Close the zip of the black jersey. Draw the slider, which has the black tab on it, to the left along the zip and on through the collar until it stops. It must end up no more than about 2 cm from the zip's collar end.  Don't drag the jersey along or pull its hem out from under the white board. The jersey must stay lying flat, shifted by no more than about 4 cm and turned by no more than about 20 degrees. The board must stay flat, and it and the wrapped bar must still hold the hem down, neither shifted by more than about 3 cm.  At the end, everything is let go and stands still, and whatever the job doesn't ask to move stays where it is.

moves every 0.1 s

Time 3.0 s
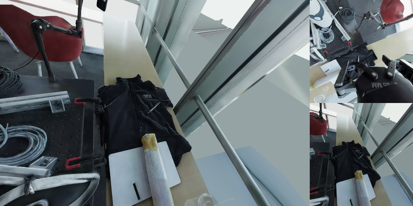C545 R472526357475593526507475597088e384446285

R507508497499499499460
R514516494499498498460
R524527490498496497460
R531534487497495496461
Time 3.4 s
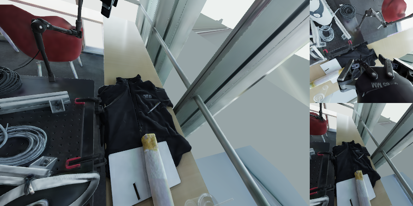C545 R475530356476594524506477597062e386446285

R530533486497495496470
R531534486497494496479
R532534485497494495488
R534535484497494495500
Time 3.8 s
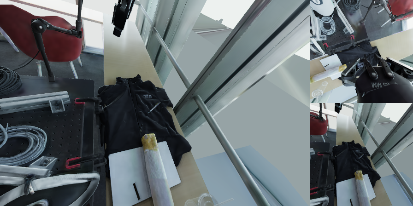C545 R484541353478595520501479598036e393446288

R534537484497494494500
R534538484497493495500
R534539484497493495500
R534539484497493495500
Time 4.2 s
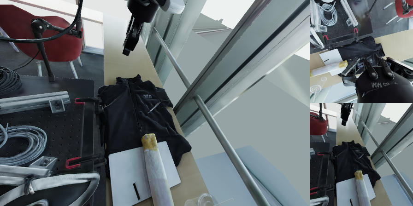C545 R492552349482597516494483598036e401446291

R534539484497493495500
R534538485497493495500
R533539485497494494500
R533539486497494494500
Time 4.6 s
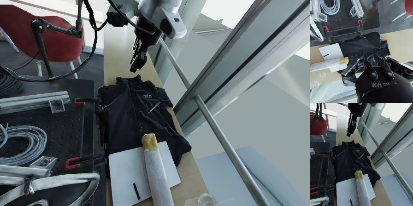C545 R501564345486598512489486598036e410447294

R533539486497493495500
R532539486496493495500
R533540486496493495500
R534539488497493495500
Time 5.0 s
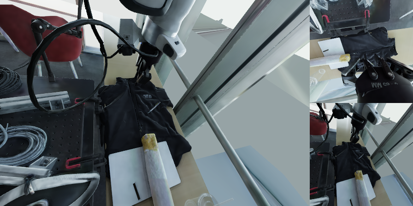C545 R508577342489599508483490598036e419450297

R534540489497493495500
R534541489497493495500
R533542489497493495500
R532543489497493495500
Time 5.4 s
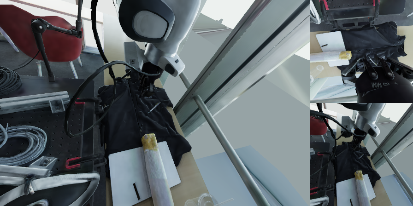C545 R515589339493600505477494597036e429454299

R531544490497493495500
R530544490497493495500
R528545491497494495500
R526546492498495496500
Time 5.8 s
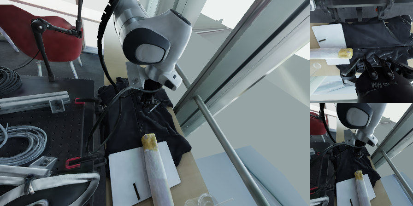C545 R520603336497600501472498596036e439460302

R524543494498496497500
R520532495499496497500
R518527497499497498500
R515523498499497498500
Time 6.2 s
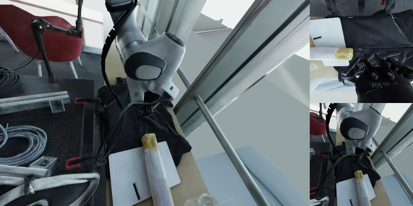C545 R523614335498600500471499596036e446467304

R514520498
R513518498
R512516498
R511513498
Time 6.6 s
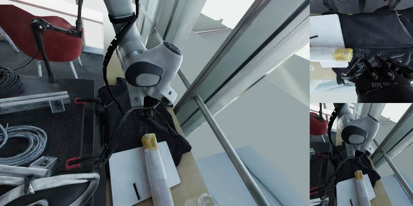C545 R524619335499600500470500595036e449470305

R511511498
R510509498
R510509498
R510509498
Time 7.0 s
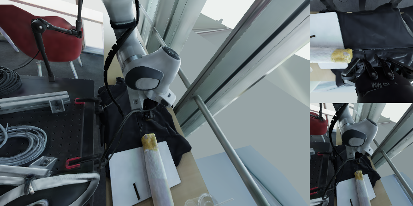C545 R525622334499600500470500595036e452472306

R510506498
R509503498
R509501498
R509499498
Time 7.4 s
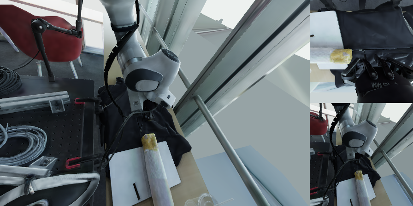C545 R525624334499600500470500595036e452473306

R508499498
R508499498
R506500498
R504500499
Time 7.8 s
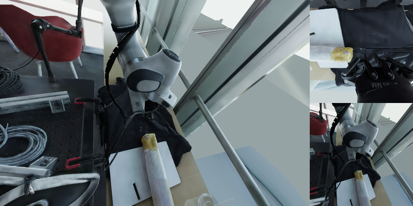C545 R527623334500600500469500595036e453473306

R502501500
hold
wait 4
R500510497
R500520494
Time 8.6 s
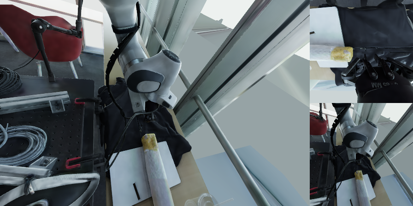C545 R527624334500600500468500595036e453474307

R500520494
R501524495500499500500
R502523496
R503521497
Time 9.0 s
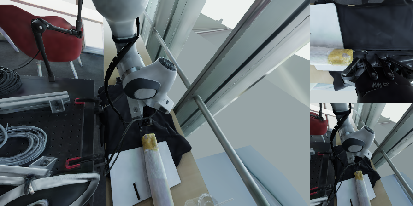C545 R527631332500600499468501595036e456478307

R503519497
R503515498
R502513498
R502511499
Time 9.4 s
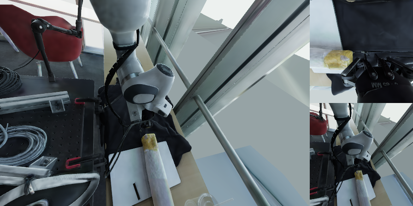C545 R527636332500600499467501595036e459481308

R502510499
R502510499
R502509499
R501506499
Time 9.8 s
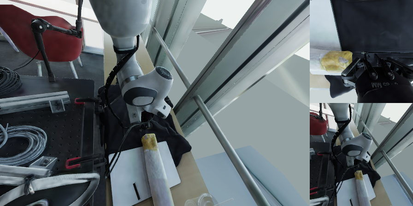C545 R527639332500600499467501595036e460483308

R501504499
R501501499
hold
hold
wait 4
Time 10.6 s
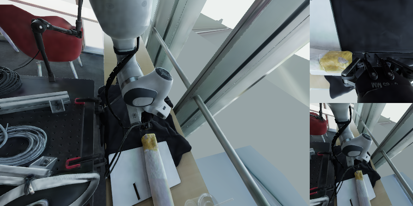C545 R527639332500600499467501595036e460484309

R500500499501500500464
R500500499501500500464
R499500500501500500467
R499500502501499501476
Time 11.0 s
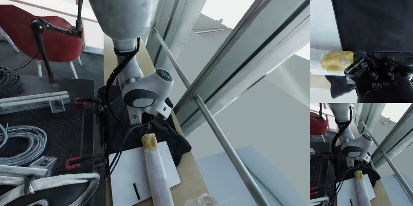C545 R528639331500600500467501595012e460484308

R497499507501499501485
R496499509500500501491
R492499520500500500491
R488498531500500500491
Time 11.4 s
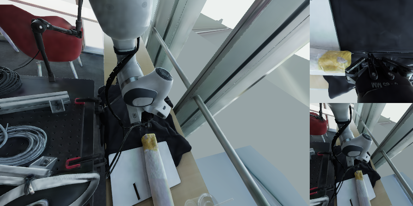C545 R527639333500600500466500594009e460484308

R484498542
R482498549
R484498546
R484498546
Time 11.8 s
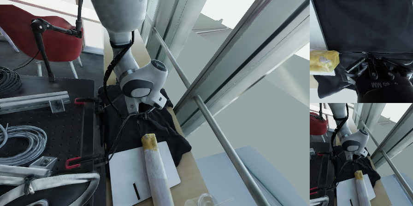C545 R522639346500600501465499594009e458484314

R485497546
R487498541499503500491
R487498543498503501491
R486498545498503501491
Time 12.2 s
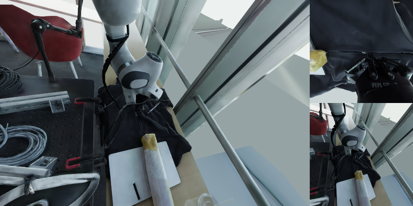C545 R519638358501600502464499593009e456484319

R488498541498503501491
R487499543498503501491
R486499544498504501491
R487500540498504501491
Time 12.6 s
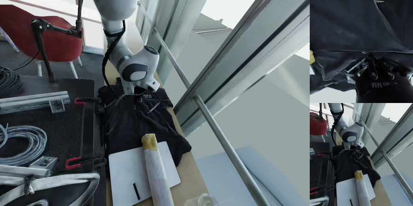C545 R515638370501600502464499593009e453486325

R486500542498504501491
R485499544498504501491
R487499541498504501491
R486499543498504501491
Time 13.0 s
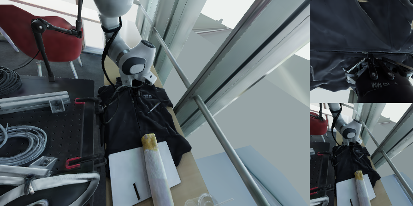C545 R511638380500600502464498593009e451487329

R485499545498504500491
R486499541498504500491
R485497543498504500491
R484494545498504501491
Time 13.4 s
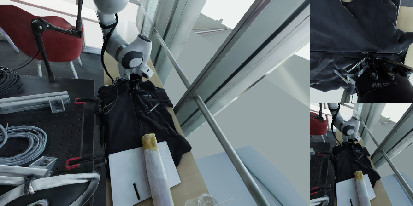C545 R506638393501600502464499593009e448489335

R486493541498504501491
R486492543498504501491
R485491545498504501491
R486492541498504501491
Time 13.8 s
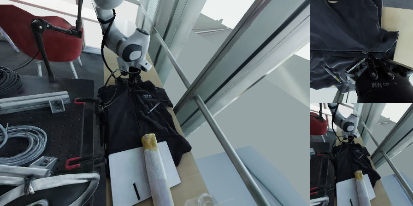C545 R503636405500600502464499593009e445491339

R485494541498504501491
R485496538498504501491
R486497535498504501491
R487498530498504500491
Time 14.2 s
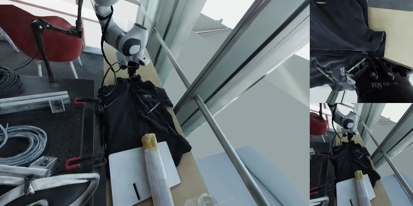C545 R499634415500600501464499593009e443493343

R489498523498504500491
R491498520498504500491
R493498517498504501491
R494498515498504501491
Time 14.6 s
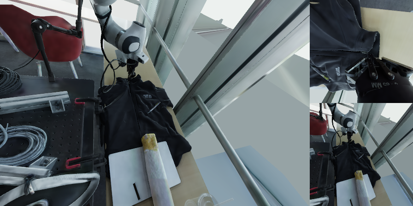C545 R497634419501600501464499593009e442495345

R494498514498504501491
R493498514498504501491
R491498515498504501491
R491498514498504501491
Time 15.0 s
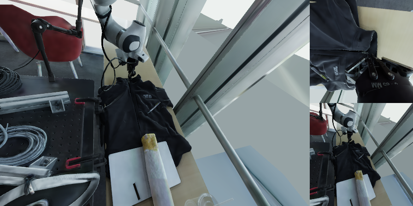C545 R497634422501600501464499593009e441496346

R492498511498504501491
R493499508498504501491
R494499506498504501491
R494499505498504501491
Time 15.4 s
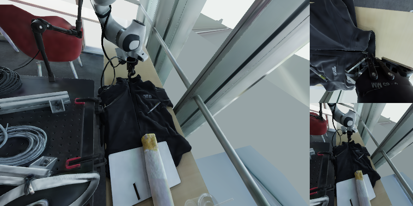C545 R496634424500600501464499593009e441497347

R495499504498504500491
R497499503499503500491
R498499503
R498499503
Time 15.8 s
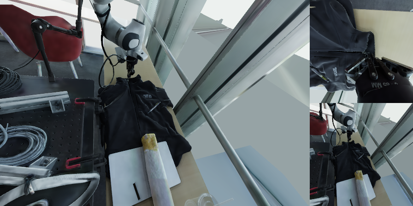C545 R495634424500600499467501594009e439497348

R499499503
R499499503
R499499503
R499499503
R499499503
R499499503
R499499503
R499499503
R499499503501499500540
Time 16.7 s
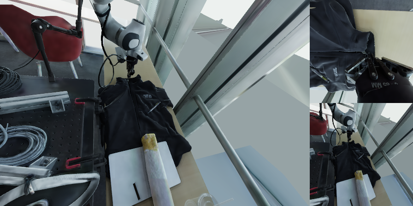C545 R495634424500600499468501595010e439497348

R499499503501499500540
R499494503501499500540
R500491499500499500540
R502477495499499500540
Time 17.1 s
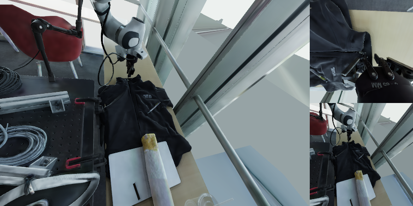C545 R494632427500600501468499595041e439496348

R503463491499499500540
R502447487498499500540
R500436483497499501534
R497440479496499501525
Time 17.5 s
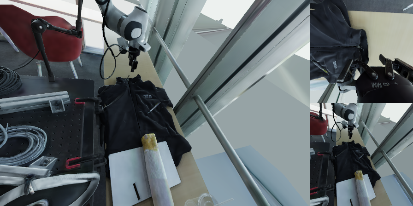C545 R497619431501600504468497595075e437491346

R495449476496498501516
R494469474496498501508
R494486474495498501500
R494497474495498501500
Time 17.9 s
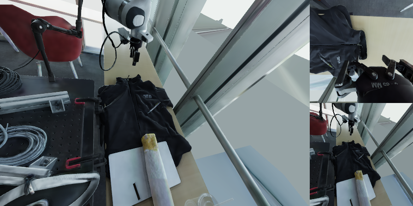C545 R496608431501600503468497595087e435485343

R495501475496498501500
R497501476496499501500
R498499477496499501500
R500498480497499500500
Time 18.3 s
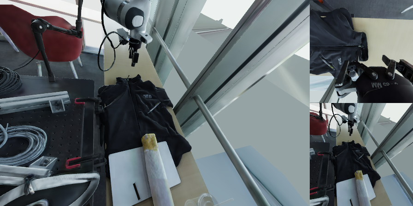C545 R495609428500600502469498595087e435484343

R501497484497498500500
R501498489
R501499494
R501501498
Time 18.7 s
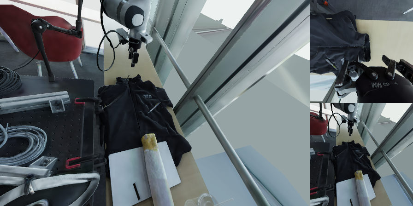C545 R495608424500600500468500595087e434482341

R501502501
R501502502
R501502503
R501501503
R501501503
R501501503
R501501503
R501501503
R501501503
R501501503
R501502502
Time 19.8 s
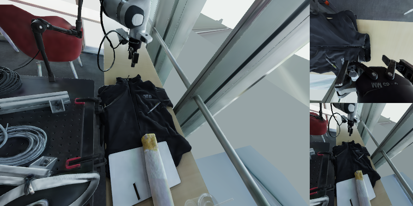C545 R495608424500600499467501594087e434482341

R501502502
R501502501
R501502501
hold
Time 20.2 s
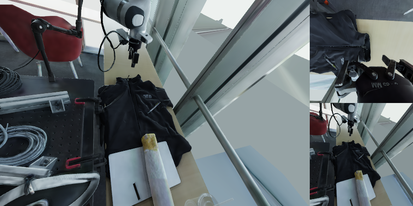C545 R495609425500600499467501594087e435482341

hold
hold
hold
hold
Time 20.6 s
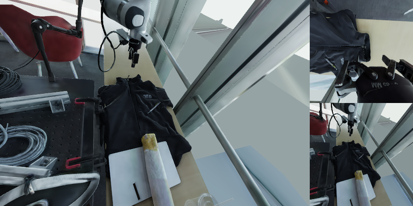C545 R495609425500600499467500594087e435482342

done
